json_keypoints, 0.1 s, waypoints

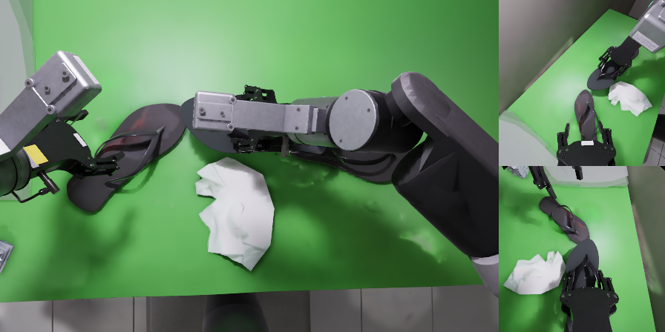R 388 -8 108, 14 45 -88, 99 -11 10, 59. L 357 199 151, 28 -36 -89, -79 -62 0, 70. Camera 302 32 689, 2 -9 -100, -1 -100 9
{"right": {"points": [371.0, -61.2, 214.3, 348.8, -3.2, 104.3, 427.1, -12.2, 112.3]}, "left": {"points": [322.9, 242.0, 257.3, 321.2, 171.1, 150.5, 392.4, 226.8, 150.6]}}

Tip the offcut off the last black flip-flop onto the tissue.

{"right": {"points": [260.2, -59.9, 196.9, 271.2, -5.0, 89.0, 308.3, -4.7, 99.9]}, "left": {"points": [323.4, 242.5, 257.4, 321.5, 171.3, 150.7, 392.8, 226.8, 150.7]}}
